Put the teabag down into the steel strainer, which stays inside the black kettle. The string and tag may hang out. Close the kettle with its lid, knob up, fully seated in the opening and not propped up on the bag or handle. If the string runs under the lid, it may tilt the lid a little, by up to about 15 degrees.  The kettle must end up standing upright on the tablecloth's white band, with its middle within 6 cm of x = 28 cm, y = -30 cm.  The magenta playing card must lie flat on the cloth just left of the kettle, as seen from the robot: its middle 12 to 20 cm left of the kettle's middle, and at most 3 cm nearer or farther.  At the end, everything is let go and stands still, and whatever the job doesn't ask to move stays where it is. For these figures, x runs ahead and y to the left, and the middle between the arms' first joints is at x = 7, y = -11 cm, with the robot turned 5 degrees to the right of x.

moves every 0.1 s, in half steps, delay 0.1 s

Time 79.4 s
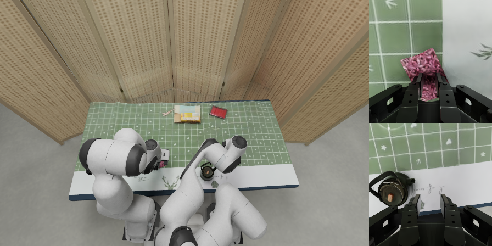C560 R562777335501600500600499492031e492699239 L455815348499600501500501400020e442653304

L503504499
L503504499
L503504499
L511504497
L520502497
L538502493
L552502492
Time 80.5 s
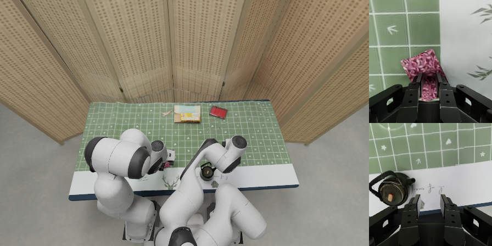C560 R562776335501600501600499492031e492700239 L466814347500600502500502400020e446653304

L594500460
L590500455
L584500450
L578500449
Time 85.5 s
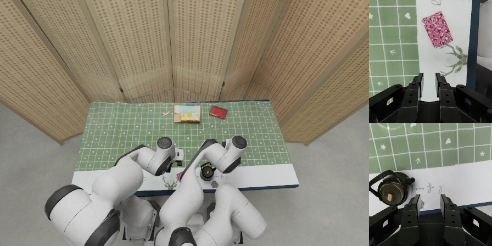C560 R562777335501600500600499492031e492701239 L477784336500600499500499400020e430649257

L501488503
L504496502
hold
L504504500
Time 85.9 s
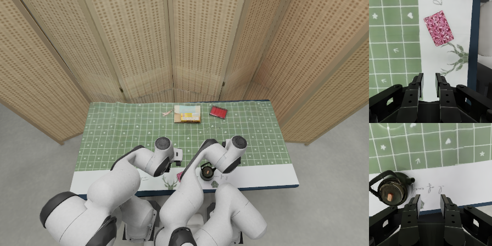C560 R562777335501600501600499492031e492701239 L476782336500600502500502400020e428650253

L502504501
L502504501
L502504501
L502504501
L502504501
L502504501
L502504501
L502504501
L504504502
L504504502
L504504502
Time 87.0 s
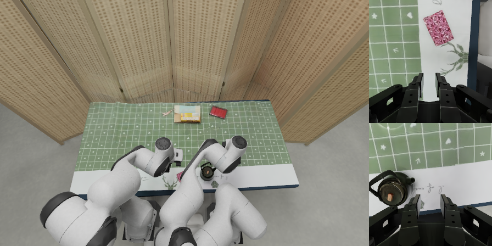C560 R562777335501600501600499492031e492700239 L476782336500600502499502400020e428650253

L503502504
L504500505
L506498506
L506496506
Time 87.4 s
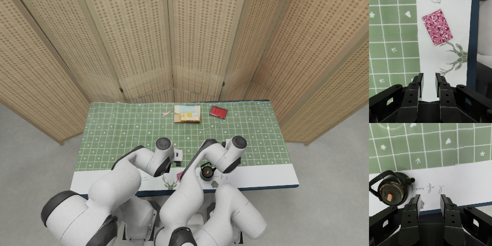C560 R562777335501600500600499492031e492700239 L476783335500600501499501400020e429650254

L504498505
L503498504
hold
hold
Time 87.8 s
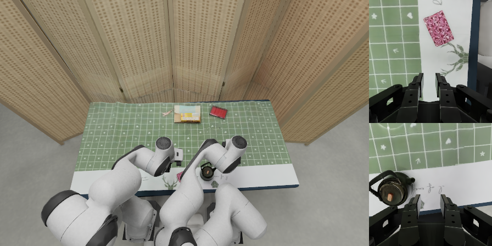C560 R562777335501600501600499492031e492700238 L476782336500600501500501400020e429650254

hold
R489502503502510501500
R481504506502518501500
R466510509500530500500
R456512510498540499500
R448514513499546497500
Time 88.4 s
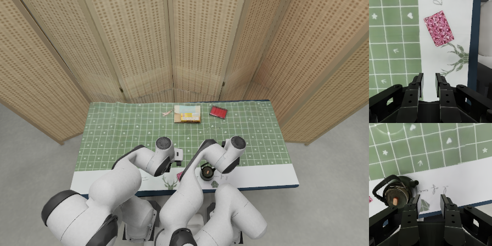C560 R559778336500600502598501481031e492701237 L477782336500600501500501400020e429649254

R441512516499548497500
R441510516499550497500
R443508517497550496500
R446506516497552496500
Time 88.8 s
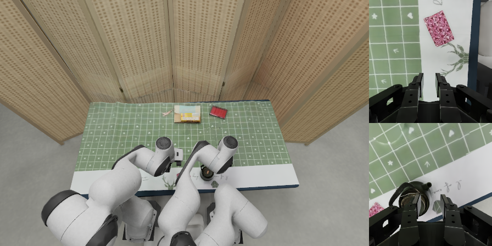C560 R550781338500600502590501456031e494702233 L477782336500600501500501400020e429649254

R445506518497552496500
R448508517498552495500
R452508517498548495500
R468504513498536495500e490540493
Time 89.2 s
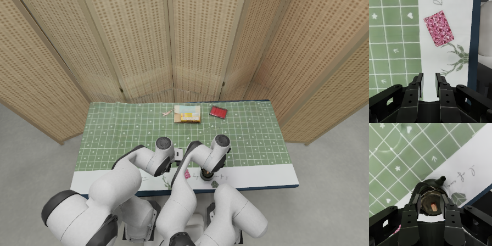C560 R541783340499600501575501433031e494704232 L476782336500600501500501400020e429649254

R474502511501532494500e492540494
R478502511501530494500
R478504511501528494500
R485504510501520494500
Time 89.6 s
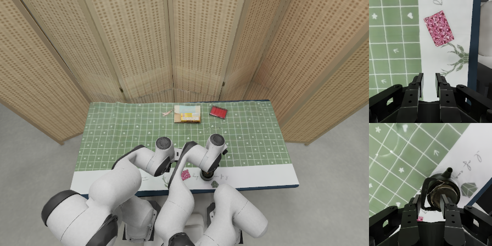C560 R536784341499600500561501421031e494704231 L476782336500600501500501400020e429649254

R490504510501518494500
R493504510501518494500
R492506511501520494500
R494504511501514494500
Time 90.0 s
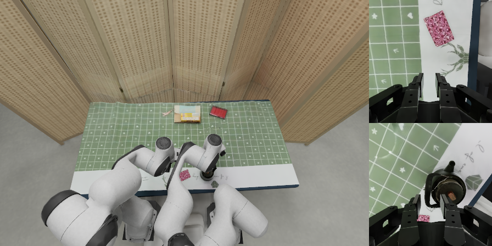C560 R533785342499600500552501415031e494705230 L476782336500600501500501400020e429649254

R499506511501512494500
R504506509501512494500
R506504510501508494500e489532503
R509502509502506492500e489530503
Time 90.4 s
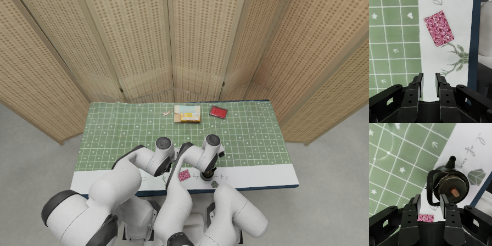C560 R532787342498600500546500411031e494705230 L476782336500600501500501400020e429649254

R508498511502502492500
R508498511501500494500
R506498510501500494500
R506498510501500494500
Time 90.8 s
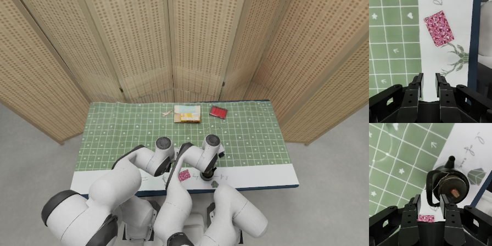C560 R532787342499600500545500411031e494706230 L476782336500600501500501400020e429649254

R507498508501500494500
R509498509
R510496507
R507498504
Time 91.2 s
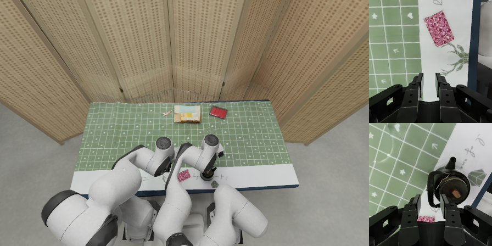C560 R532787342501600500545500411031e494707230 L476782336500600501500501400020e429649254

hold
hold
hold
R496500498
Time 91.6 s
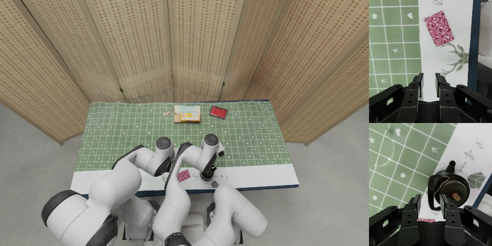C560 R533787343503600501545499410031e493710231 L476782336500600501500501400020e429649254

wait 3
Re511466501
Re519438503
Re528410506
R497500496e540382510
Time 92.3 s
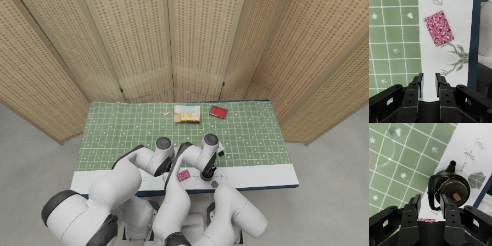C560 R533786344503600501545500411031e493708231 L476782336500600501500501400020e429649254

R494502490e552364512
R488504484494500506500e560360514
R486508483494500506500e564368516
R491510484495500504500e566382517
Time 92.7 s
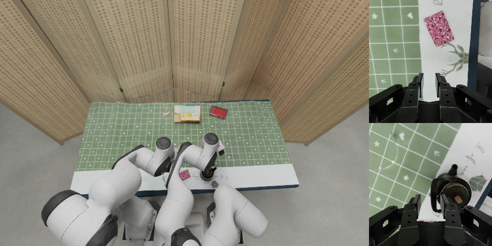C560 R533786345503600502545500411031e498694233 L477782336500600501500501400020e429649254

R499508486e563402518
R505504491e559418518
R506500497e556430519
R507496504e555436520
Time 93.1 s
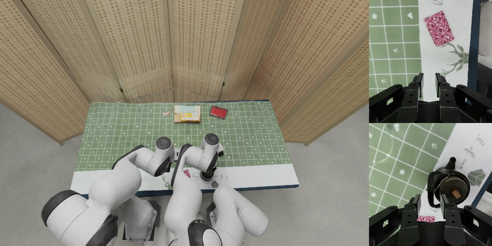C560 R532787342500600499545499411031e508677237 L477782336500600501500501400020e429649254

R503496506e558438522
R502496505e563436527
R500498504e569434532
Re573434537
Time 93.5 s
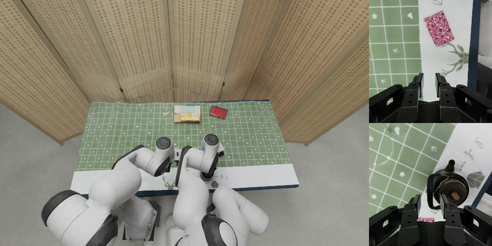C560 R533787343502600500545499411031e516668240 L477782336500600501500501400020e429649254

Re578436542
hold
hold
hold
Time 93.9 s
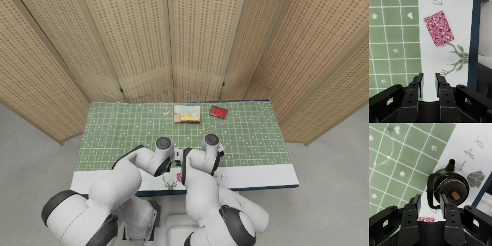C560 R532787342501600500545499411031e525660245 L477782336500600501500501400020e429649254

R504494505
R505492507
R503492506
R503492504
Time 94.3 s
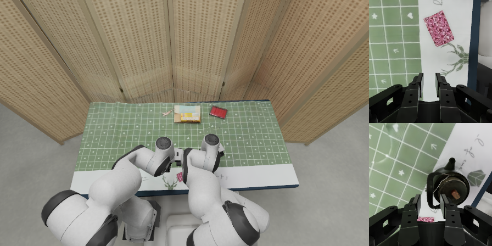C560 R532788342501600499545499411031e527658247 L477782336500600501500501400020e429649254

R503492504
R503492504
R503494504
R504494502
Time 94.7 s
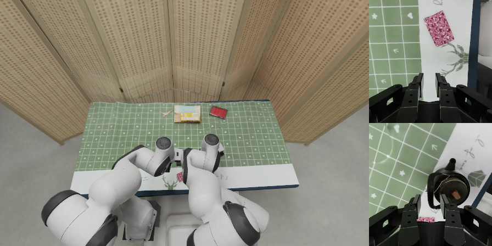C560 R532787343501600500545499411031e527658246 L477782336500600501500501400020e429649254

R502496501
hold
hold
R500502496
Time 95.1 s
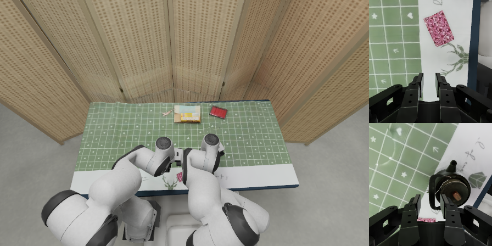C560 R533786343502600501545500411031e527659245 L476782336500600501500501400020e429649254

R498502495
R500502496
hold
hold
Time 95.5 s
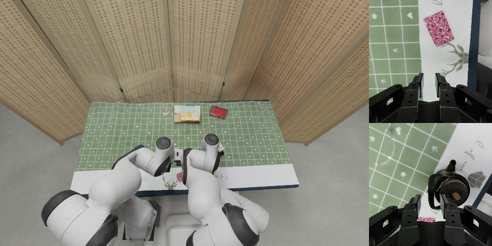C560 R532786343502600500545500411031e527659245 L476782336500600501500501400020e429649254

hold
hold
R491516495496500507487
R481530492491500516487
R481544492489500524487
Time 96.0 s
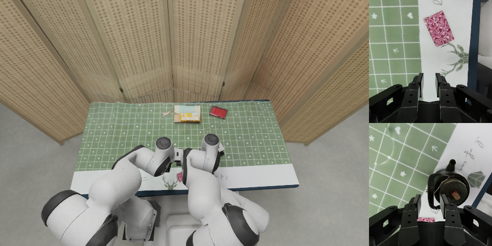C560 R532787343502600500545499411031e527659245 L476782336500600501500501400020e429649254

R480558494485502533500
R485558499487502529500
R486556504491502525500
R485542503494502520500
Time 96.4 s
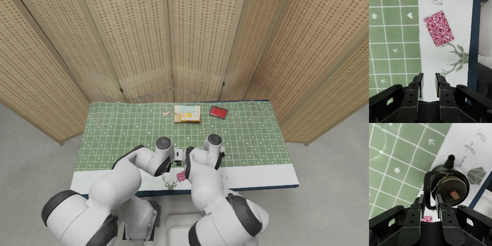C560 R532791341495600495545498411018e529656253 L476782336500600501500501400020e429649254

R483528502498500517500e522482561
R485518494498500512500e508492532
R490512493499498511500
R494502490500498509500
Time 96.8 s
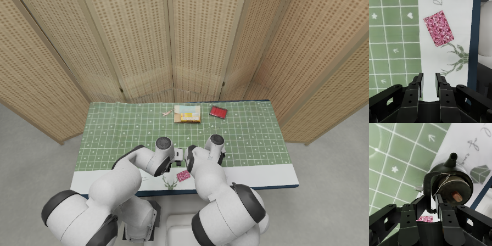C560 R532794341491599493544498410018e532653259 L476782336500600501500501400020e429649254

R498496487500498509500
R501490482500500509500
R504486480501500507500
R506486476502498505500
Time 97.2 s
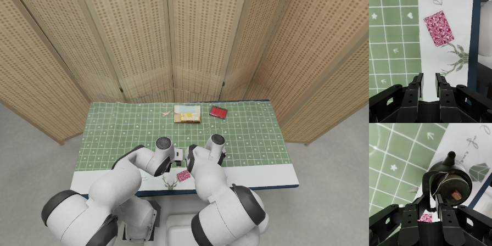C560 R532793340490599492544498410018e531653258 L476782336500600501500501400020e429649254

R507486474e479524437
R508488477504498505500e478526439
R509486482504498505500
R509488487506498506500
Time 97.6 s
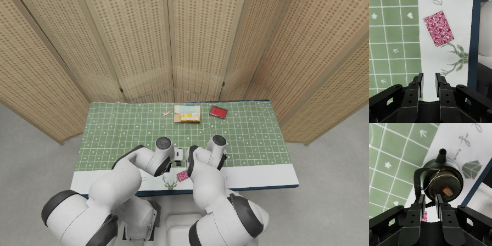C560 R533791336490599491544496410018e529656251 L476782336500600501500501400020e429649254

R507490488506498506500
R503494490506498506500
R501498494503498506500
R499500497503498506500
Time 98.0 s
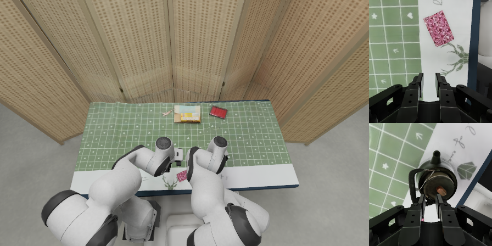C560 R534790335491599492544497410018e528658246 L476782336500600501500501400020e429649254

R496500500502498508500
R496500500502498508500
R496500500502498508500
R497502501503500506500
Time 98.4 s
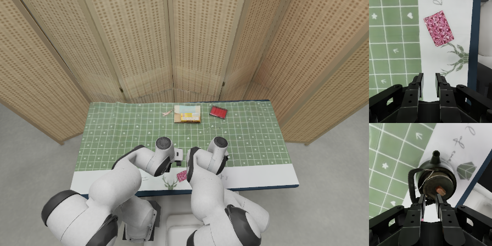C560 R534790335490599492545498411018e528659245 L476782336500600501500501400020e429649254

hold
hold
hold
hold
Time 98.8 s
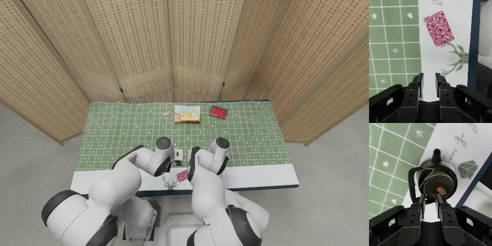C560 R534790334487599493545499411018e528659245 L476782336500600501500501400020e429649254

hold
hold
hold
hold
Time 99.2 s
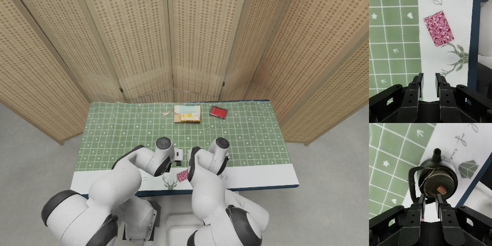C560 R534790334487599493545500411018e528659244 L476782336500600501500501400020e429649254

hold
hold
hold
hold
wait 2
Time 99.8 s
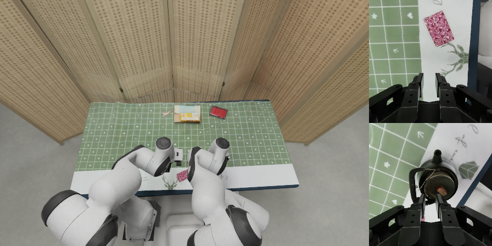C560 R534790335488599494545500411018e528659244 L476782336500600501500501400020e429649254

hold
hold
hold
hold
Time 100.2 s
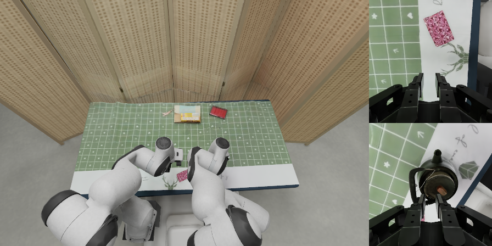C560 R534790335488599494545500411018e528659244 L476782336500600501500501400020e429649254

hold
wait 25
R497494501502508496512 L484492509
R495490504503518495512 L466484521
R493486510504528488512 L443472535
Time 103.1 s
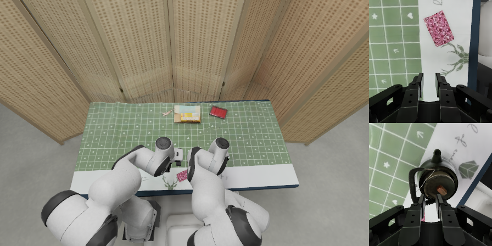C560 R534790335488599494543499410023e528659244 L476782336500600501499501400020e429650254

R492482514506534485500 L424464543
R493480517508530486500 L424464541
R493480521508530486500 L422460544
R491480525508532486500e454546459 L421456546497502505500
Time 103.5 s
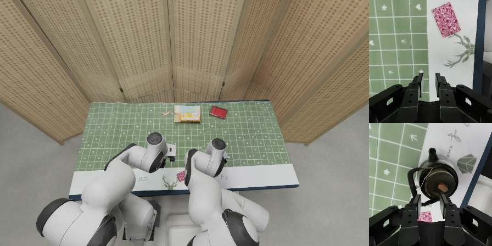C560 R532789335493600496527498404030e526661241 L468778342503600502500502400020e427651251

R491482525506532485500e452546467 L425458546496502507500
R488484530504536484500 L419456550496502507500
R491486534501542480500 L416456550496500507500
R494486528500532487500 L434466539496500507500
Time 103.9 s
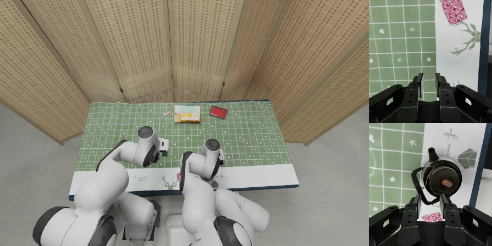C560 R531788338500600500510500401030e522665237 L458773348504600503499503400020e427652248

R493488530497536485500 L438470535496500507500
R495488531495540484500 L443472531495500509500
R495490536493546478500e426548519 L454480523495500509500
R496490537493548476500e421552525 L464486517495500509500
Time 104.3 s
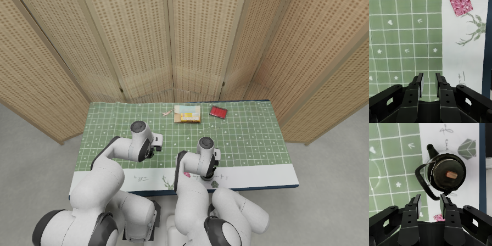C560 R528788341505600501490501401030e517669238 L452769352504600503500503400020e427652248

R501492537491550475500 L474492511494500508500
R504492534490550472500 L478496507494500508500
R508496532487550473500 L478496507494500508500
R508498527486552472500 L478496507494500508500
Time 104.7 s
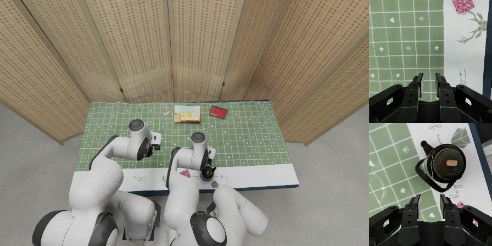C560 R525789345513599495464500407030e508674242 L450768353503600503500503400020e428652248

R510502524485552474500 L482498508494500506500
R514504521484552475500 L487500507497500505500
R517506516482550474500 L494504506
R520508513481550476500 L498508504
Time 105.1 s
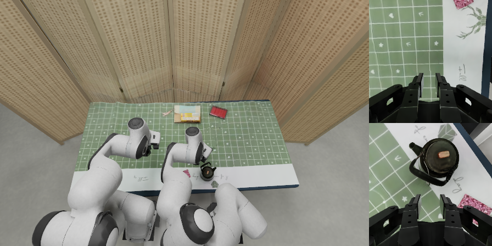C560 R524791347518597485440499420030e501678249 L448767354501600502499502400020e428652248

R521510511481548476500 L501508503
R522508510482542479500 L502506501
R523506508484534480500 L503502504
R522504505484530483500
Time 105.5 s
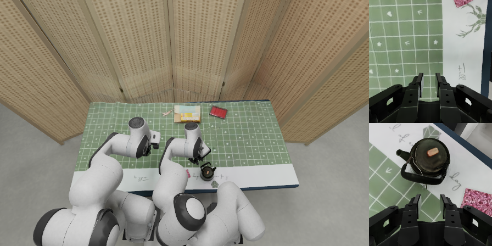C560 R524795347519595474423498437030e497681257 L447768354500600501499501400020e428651250

R523504503484528483500
R520500504485522485500
R520498504487518486500
R520496506489514487500
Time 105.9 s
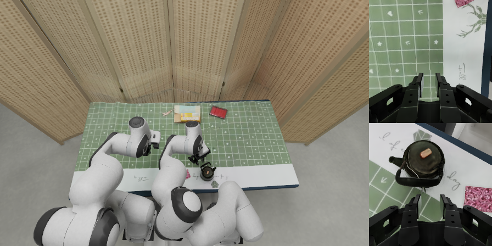C560 R525797347518593467414498448030e494683262 L447768354500600500499500400020e428651250

R519494508490510488500
R519492508490506488500
R519490508491502491500
R519490508491500491500
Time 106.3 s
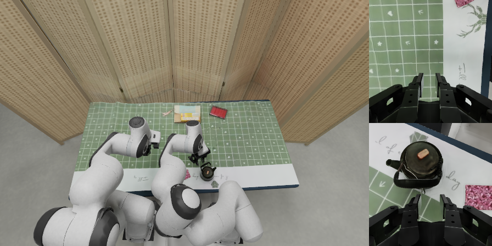C560 R525798346517592464412498453030e494683264 L447768354500600501499501400020e428651250

R519490508493500492500
R519490508493500492500
R516490509495500493500
R511492508497500494500
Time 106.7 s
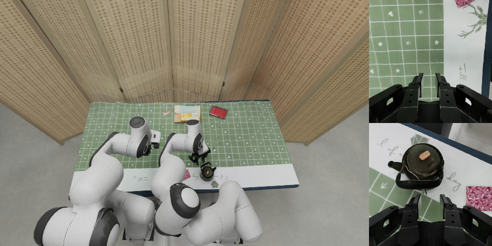C560 R526797347519591462412499453030e493684265 L447768355500600501499501400020e428651250

R506496506
hold
hold
R497500496
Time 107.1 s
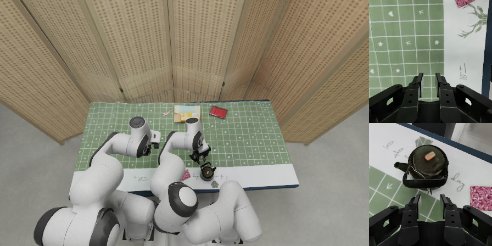C560 R528797348521590461412501453030e492686267 L447768355500600501499501400020e428651250

R497500496
hold
hold
hold
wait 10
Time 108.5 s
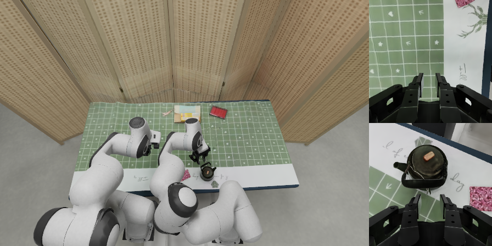C560 R527797348522590461412501453030e492686266 L447768354500600501499501400020e428651250

hold
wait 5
R503516495
R507530490
R509540487
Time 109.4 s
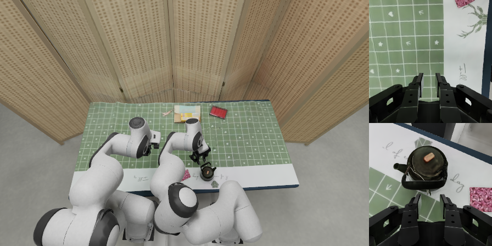C560 R528797347521590461412501453030e492686266 L447768354500600501499501400020e428651249

R509548487
R505544491
R505538496
R503528504502500505470
